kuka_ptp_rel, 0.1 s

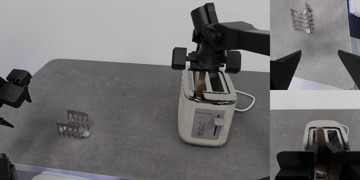R joints 26 83 72 -32 19 18, 393 -174 225, 77 0 -64, -1 -100 -1, 6. L joints 31 63 57 -70 21 133, 207 351 131, 37 -19 -91, -89 21 -41, 85. Camera -320 -71 547, 85 13 -50, 15 -99 0

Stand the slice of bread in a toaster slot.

R: PTP_REL {A1 0.07, A2 0.02, A3 -1.22, A4 1.20, A5 0.05, A6 0.05}
R: GRIP(1.1)
L: GRIP(85.6)
